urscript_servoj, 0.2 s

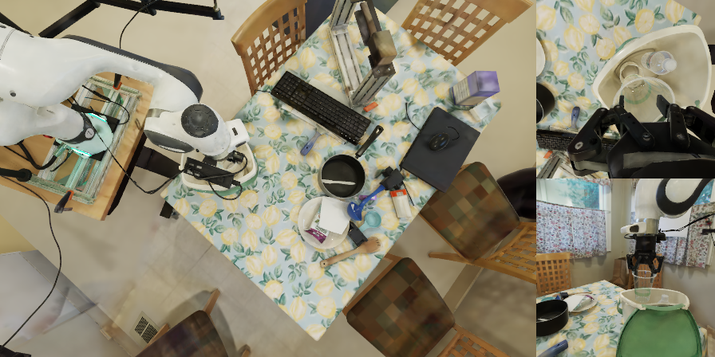R joints 1 11 7 -120 -1 130 -80, 564 75 282, -2 1 -100, -100 -1 2, 56. Camera 760 -58 1086, -5 14 -99, 94 33 0
servoj([0.0160, 0.1998, 0.1160, -2.0918, -0.0168, 2.2771, -1.3941])
rq_move(85)

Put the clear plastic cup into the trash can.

servoj([0.0156, 0.2495, 0.1139, -2.1241, -0.0208, 2.3821, -1.3894])
rq_move(84)
